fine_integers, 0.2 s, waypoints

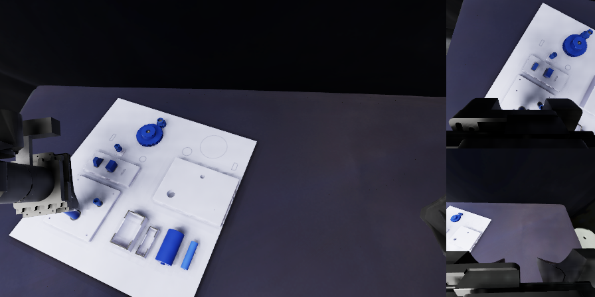R 332 -245 233, 74 2 -68, 2 -100 0, 73. L 386 330 45, 39 9 -92, 20 -98 -1, 28. Camera 225 9 538, 53 5 -85, 5 -100 -3
33245,-24468,23307,-28674,-353,-12607,7331,38558,32959,4450,-30144,-3006,-6193,2836

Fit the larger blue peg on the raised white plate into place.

33243,-24474,23299,-28685,-334,-12589,7331,38119,32785,4268,-30284,-3008,-5926,2563
